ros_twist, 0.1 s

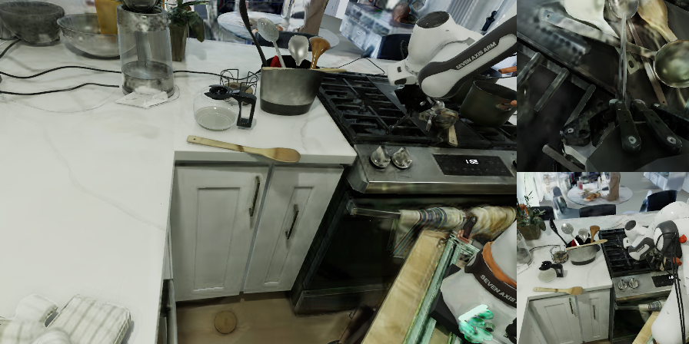R 375 -429 52, -8 -53 -85, -99 15 0, 9. Camera 215 635 445, 44 -64 -63, -74 -66 15

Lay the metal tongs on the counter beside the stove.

twist: {linear: {x: -0.007, y: 0.024, z: 0.007}, angular: {x: 0.00, y: 0.00, z: 0.00}}
gripper: {position: 0.000}
